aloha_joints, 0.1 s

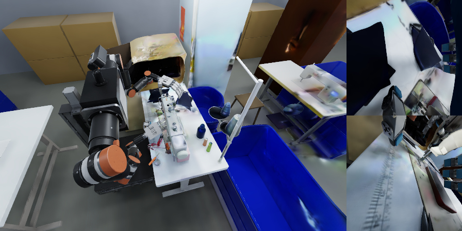R joints 114 -108 -35 39 -63 -94 -12, 284 46 34, 13 68 -72, -97 24 6, 137, tips -101 -37 149, -162 -198 129, -130 -213 129, -105 -236 123. L joints -89 -91 -126 104 -81 -80 -100, 457 333 93, 4 4 -100, 98 -21 3, 141, tips -104 36 147, -156 203 128, -125 218 128, -93 232 128. Camera 230 -777 1038, 16 65 -74, 97 -24 0
[-1.560, -1.587, -2.195, 1.823, -1.413, -1.398, -1.739, 0.98, -0.104, 0.036, 0.147, -0.156, 0.203, 0.128, -0.125, 0.218, 0.128, -0.093, 0.232, 0.128, 1.991, -1.878, -0.611, 0.675, -1.106, -1.647, -0.203, 0.97, -0.101, -0.037, 0.149, -0.162, -0.198, 0.129, -0.130, -0.213, 0.129, -0.105, -0.236, 0.123]

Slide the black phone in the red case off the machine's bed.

[-1.560, -1.587, -2.195, 1.823, -1.413, -1.398, -1.739, 0.98, -0.104, 0.036, 0.147, -0.156, 0.203, 0.128, -0.125, 0.218, 0.129, -0.093, 0.231, 0.128, 1.987, -1.903, -0.611, 0.613, -1.082, -1.639, -0.179, 0.98, -0.101, -0.037, 0.149, -0.162, -0.198, 0.129, -0.130, -0.213, 0.129, -0.105, -0.236, 0.123]
